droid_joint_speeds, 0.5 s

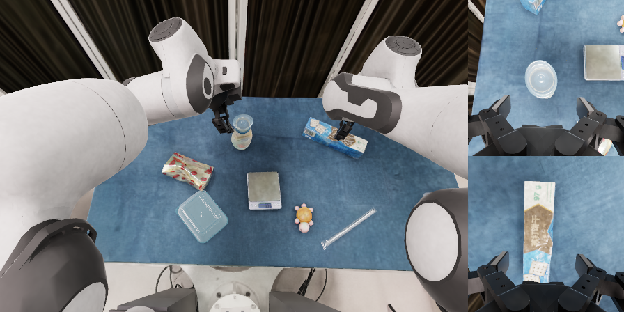R joints -6 22 -1 -116 0 138 63, 595 -326 119, 0 0 -100, -90 43 0, 85. L joints -12 16 -5 -116 -26 136 44, 577 21 186, 2 -35 -94, -100 -4 0, 85. Camera 177 -1 850, 39 1 -92, 3 -100 0

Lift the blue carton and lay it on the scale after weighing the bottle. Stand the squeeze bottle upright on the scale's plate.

[0.00, 0.00, 0.00, 0.00, 0.00, 0.00, 0.00, 0.00, 0.00, 0.00, 0.00, 0.00, 0.00, 0.00, 0.00, 0.00]
